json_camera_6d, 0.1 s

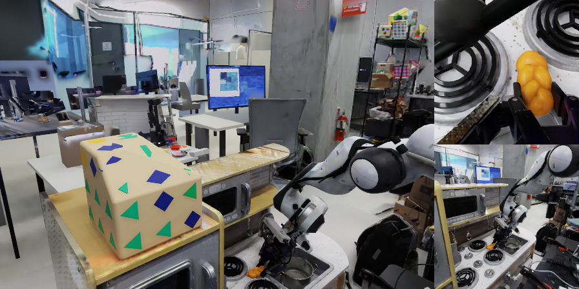R 164 473 1106, -65 76 3, -30 -29 91, 37. Camera 777, 0 -96 -28
{"arm": {"position": [0.164, 0.473, 1.106], "rotation": [-0.702, -0.577, -0.417, -0.302, -0.290, 0.908], "gripper": 0.037}}

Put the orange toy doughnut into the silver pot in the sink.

{"arm": {"position": [0.182, 0.457, 1.100], "rotation": [-0.704, -0.575, -0.416, -0.294, -0.298, 0.908], "gripper": 0.000}}
